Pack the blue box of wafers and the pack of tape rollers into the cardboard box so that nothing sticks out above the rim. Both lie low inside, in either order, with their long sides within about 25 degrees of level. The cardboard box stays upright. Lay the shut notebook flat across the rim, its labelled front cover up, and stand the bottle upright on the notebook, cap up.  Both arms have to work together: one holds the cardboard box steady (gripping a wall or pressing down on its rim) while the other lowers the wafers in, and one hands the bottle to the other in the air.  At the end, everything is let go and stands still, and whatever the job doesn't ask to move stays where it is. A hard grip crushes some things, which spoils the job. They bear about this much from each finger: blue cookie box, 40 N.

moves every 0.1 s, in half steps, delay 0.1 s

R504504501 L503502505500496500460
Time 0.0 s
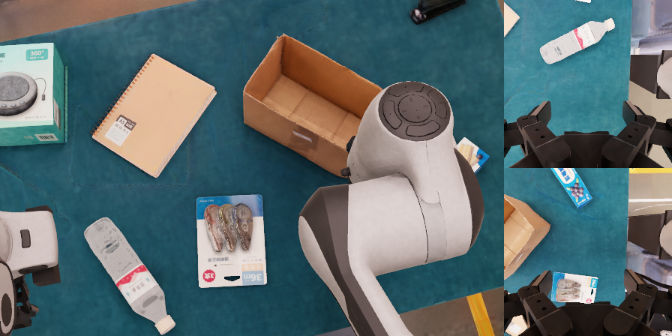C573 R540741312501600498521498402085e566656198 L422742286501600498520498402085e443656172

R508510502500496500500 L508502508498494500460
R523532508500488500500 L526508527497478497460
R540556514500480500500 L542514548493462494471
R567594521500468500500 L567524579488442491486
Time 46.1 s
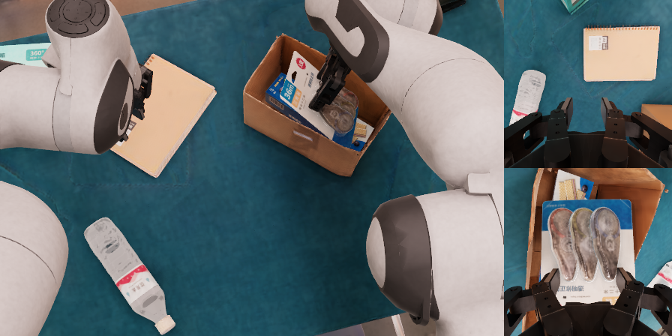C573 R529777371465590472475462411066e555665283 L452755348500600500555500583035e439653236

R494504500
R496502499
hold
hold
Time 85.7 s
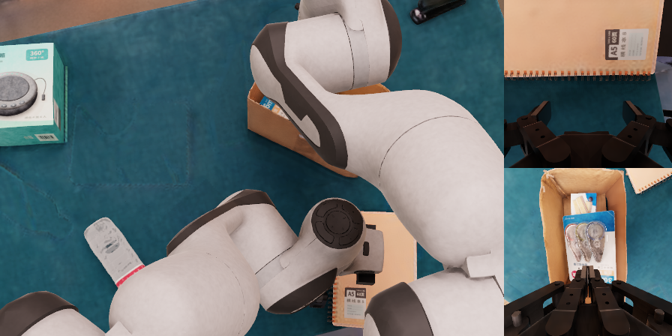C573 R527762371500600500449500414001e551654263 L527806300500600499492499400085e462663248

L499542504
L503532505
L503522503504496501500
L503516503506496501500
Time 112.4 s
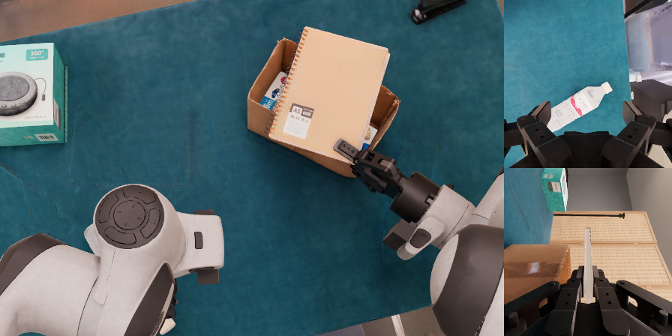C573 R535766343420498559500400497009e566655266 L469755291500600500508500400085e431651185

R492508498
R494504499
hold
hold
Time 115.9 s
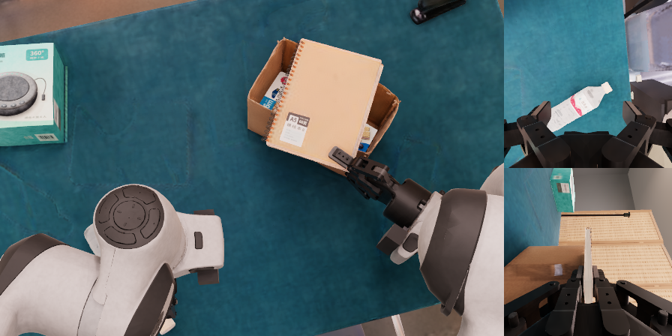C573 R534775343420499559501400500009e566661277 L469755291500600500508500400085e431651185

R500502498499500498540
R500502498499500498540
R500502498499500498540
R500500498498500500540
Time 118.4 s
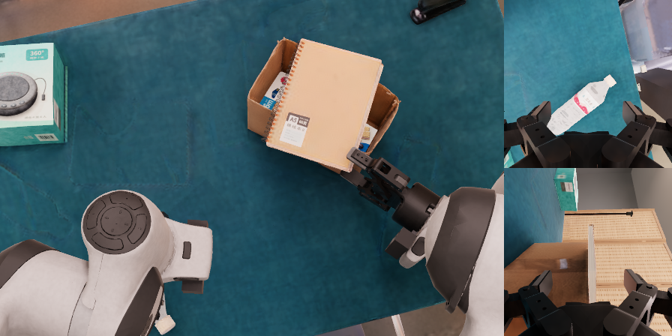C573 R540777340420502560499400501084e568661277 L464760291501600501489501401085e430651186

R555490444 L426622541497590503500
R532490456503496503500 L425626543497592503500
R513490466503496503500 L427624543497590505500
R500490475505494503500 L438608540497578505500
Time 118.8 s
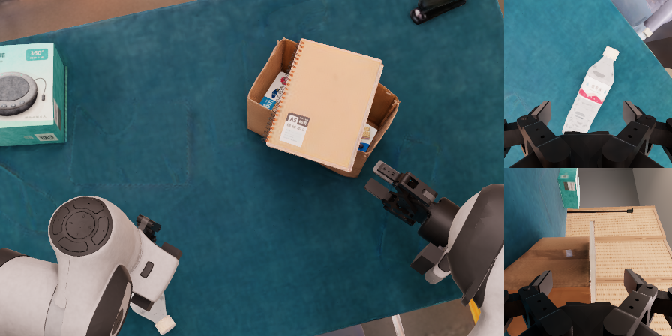C573 R549777335421502561499400502084e572661275 L453774295502600502447503415085e429649196

R495490478505494503500 L447592538497566505500
R495490478505494503500 L465568532497546505500
R495492478503496503500 L476548529499530506500
R497492481503496503500 L485528527499518506500
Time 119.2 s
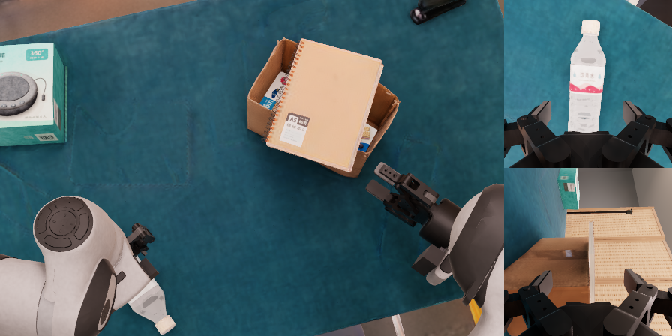C573 R549777335421502561499400502084e573661275 L445786297502600500423502436085e431648208

R497492481503496503500 L491516527499510504500
R498494483 L491512527499506504500
R501496488 L489512526499506504500
R501500494 L490512524
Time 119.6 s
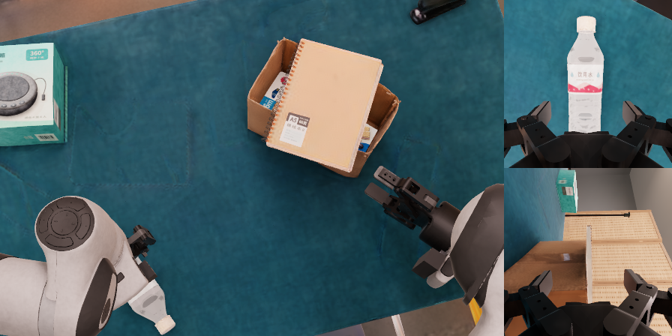C573 R548776333420500559500400500084e573661275 L445787297502600500421501439085e431648211

L490512524
L491514520
L492514515
L496514507
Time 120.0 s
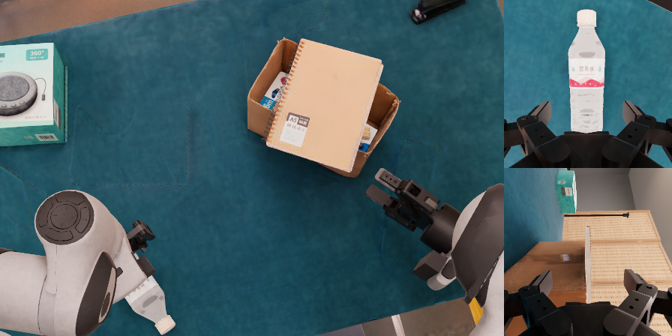C573 R549775332420500559500400500084e573661275 L444787300501600501420501440085e432648213

L498508501
hold
L500496498
L503494497
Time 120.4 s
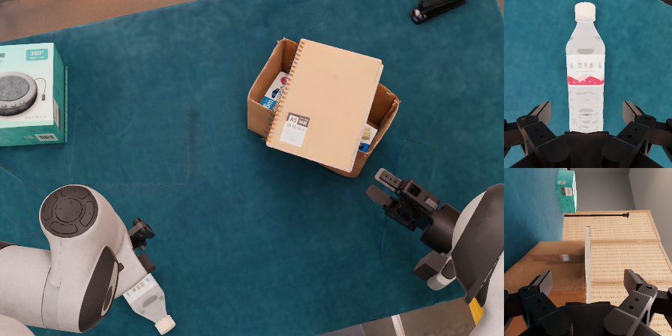C573 R549775332420500559500400500084e573661275 L444790301499600499419499441085e433648216

L503494497
L503494497
L503494497
L503494497
L503494497
L503494497
L503500497
L503508497
L503534497
L503560497
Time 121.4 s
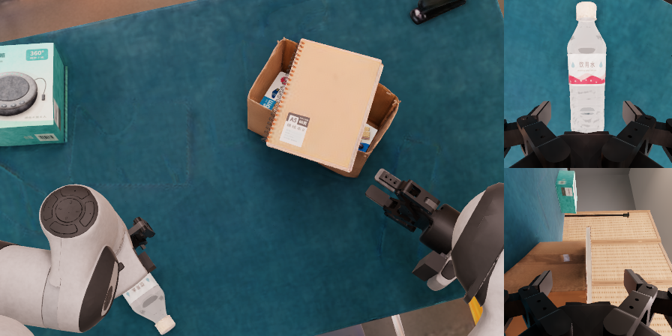C573 R549776332420500559500400500084e573661275 L444789301500600500419500441085e433648217

L501584496
L499602496
L496604499
L494600500496496501500
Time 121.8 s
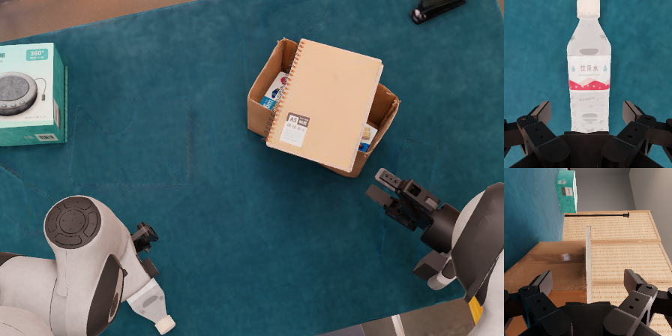C573 R549776332420500559500400500084e573661275 L445797301501600502419502442085e436649223

L496580501
L497560503
L499540506
L498526510
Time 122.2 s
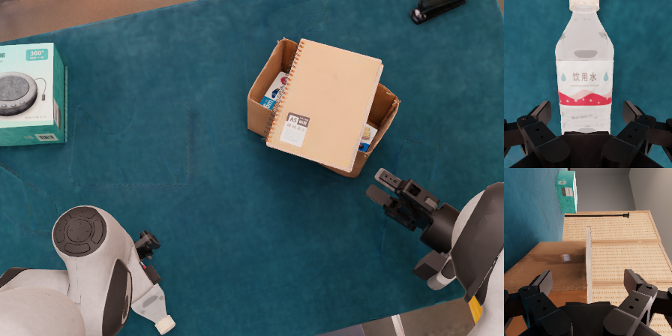C573 R549776332419500559500400500084e573661275 L444806300500600501419501441085e440652233

L498520510
L496518509
L496518507
L497518505
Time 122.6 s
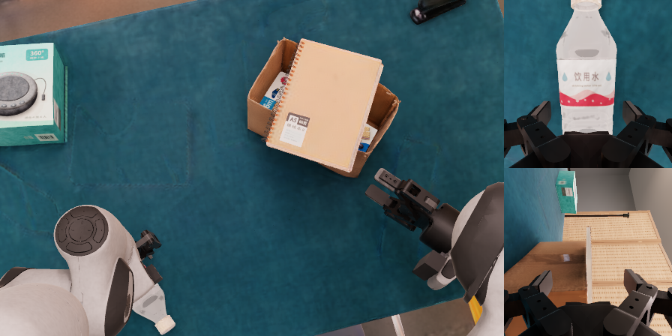C573 R549776332419500559500400500084e573661275 L445806300501600501419501441085e441652234

L497518505
L497516505
L495510503
L495504503
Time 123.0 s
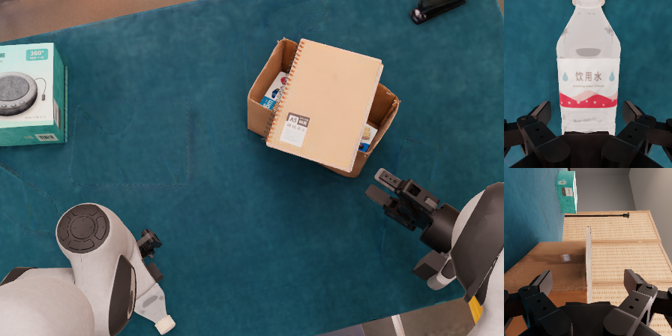C573 R549776332419500559500400500084e573661275 L445809301500600500420500440085e442653237

hold
L498494500
L500494498
L502494499
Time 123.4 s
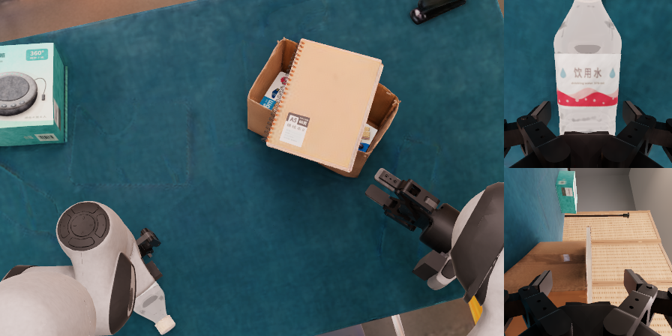C573 R549776332419500559500400500084e573661275 L444809301500600500420500440085e442654238

L503494497
L502494499
L500494498
L500494498
L500494498
R500500500500500500475 L500494498500500500460
R500500500500500500475 L500494498500500500460
R500500500500500500476 L501494496500500500460
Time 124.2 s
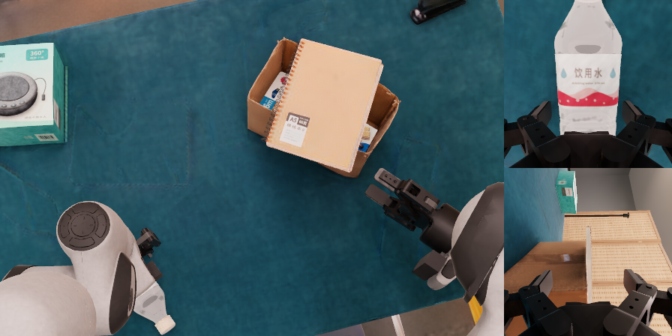C573 R549776332419500559500400500077e573661275 L444809301500600500420500440077e442654238

R500500500500500500490 L501496496500500500460
L500498494500500500460
L500500494498500501460
L500500492498500501460
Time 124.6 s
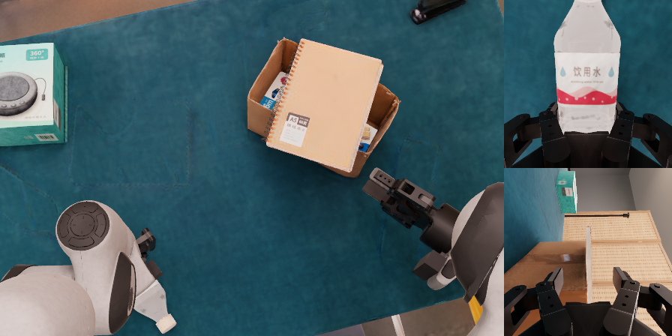C573 R549776332419500559500400500059e573661275 L444809302500600501420501440053e442654238

L500500494498500501460
L499500496
hold
hold
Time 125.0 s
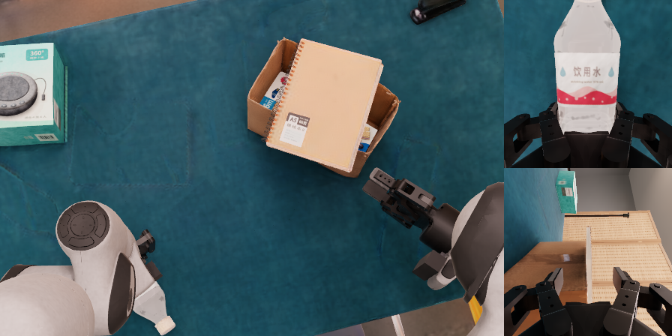C573 R549776332419500559500400500059e573661275 L444809301500600500420500441053e442653237

hold
hold
hold
hold
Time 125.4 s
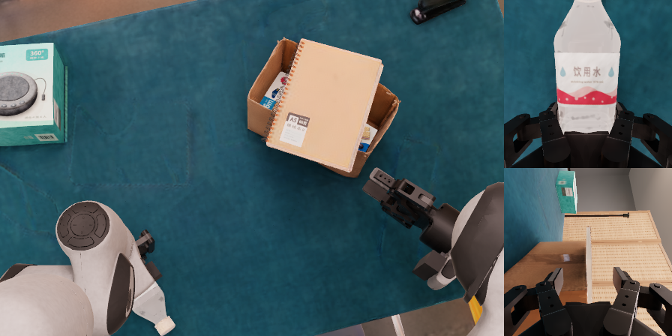C573 R549776332419500559500400500059e573661275 L444809301500600500420499440053e442653237

hold
R498498500 L502496500
R496496499501500496500 L500492500
R485486500503500488500 L500476500
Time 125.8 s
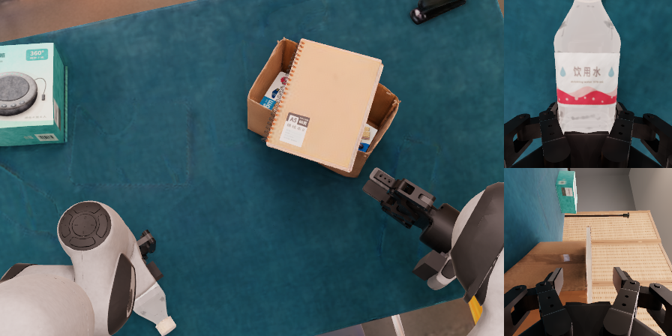C573 R549776332419500559500400500059e573661275 L444809301499600499420499440053e442653237

R477476500503498480500 L500460500
R458458502505498464500 L503434503
R440436499508496452500 L505414503501500496490
R422408499513496441500 L523404514501496488490
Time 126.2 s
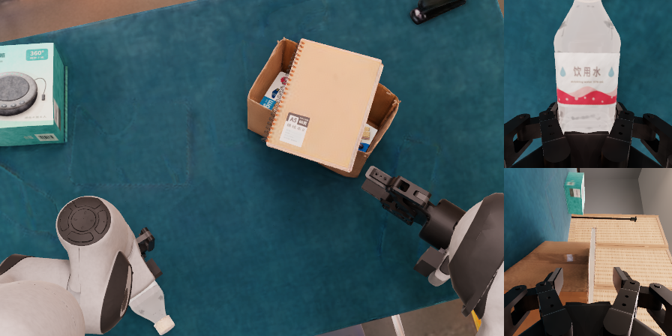C573 R547776333418508557490401499059e571658268 L444804301499600499420498440053e439651232

R412388496514496437500 L537400526499492481490
R411374494515494434500 L564408547494486467490
R413370492515492434500 L588416568488484458490
R423372495515488434500 L608426587484484450490
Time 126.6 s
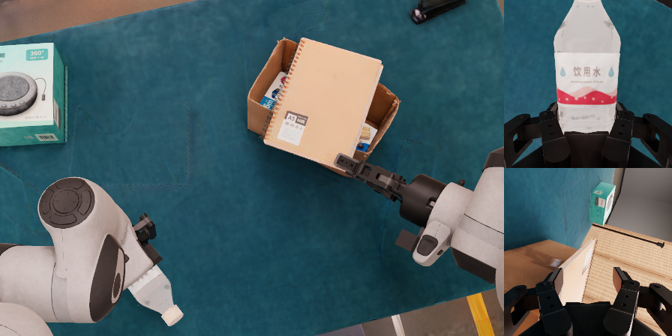C573 R535764336421533552457410491059e565649238 L450789303509600497424505435053e435649220

R433380495513486433500 L617436602482482448490
R448388501509480432500 L620444611478482447490
R461392515509478432500 L619454619476482449490
R474390530506474434500 L618464623474484448490
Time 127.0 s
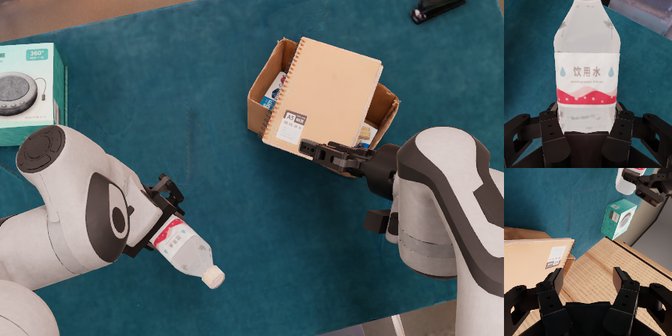C573 R523746337431557545430432479059e562651211 L467775312538592490436518426053e436649222

R483390543506472436500 L619468627474484448490
R499392553503470439500 L618470629472484448490
R506392557501468440500 L618468629472484448490
R517396564496464443500 L618466631470486447490
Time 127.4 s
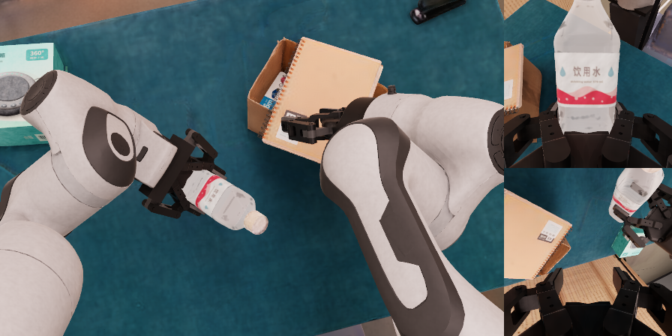C573 R519730342447577536416460462059e558652206 L486764325562576482449522417053e441653235

R521398571491462444500 L619464631468486447490
R527402581487458445500 L622462630466486448490
R529404588485456447500 L624462630464486448490
R535406591484456450500 L624462630462488445490
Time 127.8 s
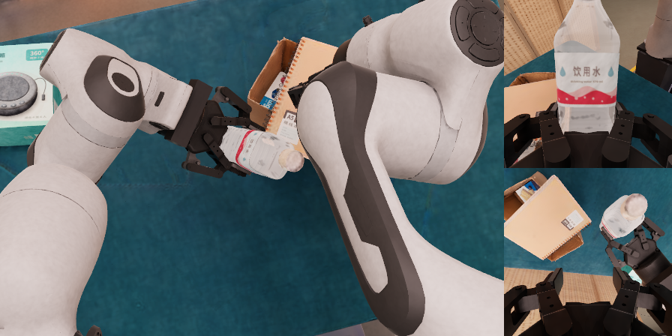C573 R522714349467591523419485444059e554650215 L503754338581554476461518410053e446660249

R537408592481454452500 L624460630462488445490
R538414588482454458500 L619460631462490445490
R537418582481456462500 L616460630462492445490
R530432569485464471500 L598466618470494449490
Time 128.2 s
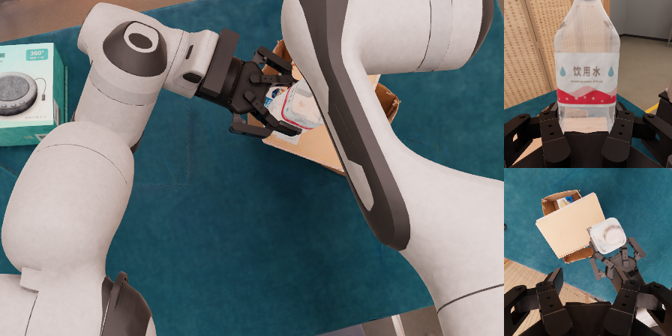C573 R528702359488599508432497427059e554648235 L522745351592527473470508405053e449671263

R523444557487472476500 L582472607474496454490
R513458540493480486500 L554484588482496465490
R506468526496488491500 L531492572488494472490
R502476515500492494500 L510498558495494480490
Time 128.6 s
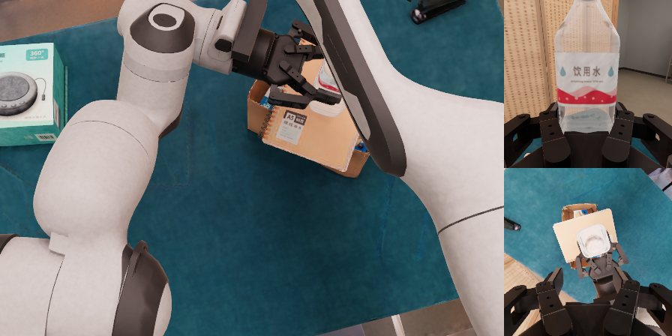C573 R531696367498600500442498418059e555650250 L535740360595508470470499404053e451683273

R500480506501494494500 L498498547498494485490
R500482502503496497500 L494498542499494487490
R498484500 L494500540499492487490
R498486500 L495504538499492487490
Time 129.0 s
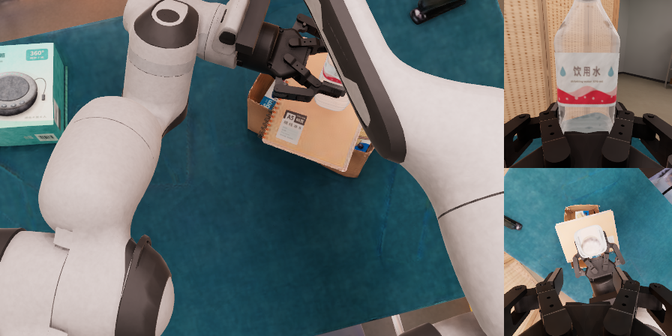C573 R532695368499600499444498417059e555650253 L536739362595506470470499405053e451686275

R498486500 L495506536499494487490
R500488498 L496510532499494489490
R499492498 L498512524500496492490
R499496498 L500510515
